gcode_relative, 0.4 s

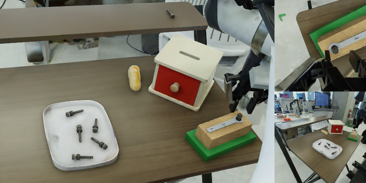R 550 -240 94, 6 2 -100, 10 99 2, 41. Camera -97 213 690, 74 -22 -63, -17 -98 15

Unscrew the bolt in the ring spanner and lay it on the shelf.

G91 G1 X0.5 Y0.2 Z-9.1 A-0.2 B-0.2 C-1.4 S40.3
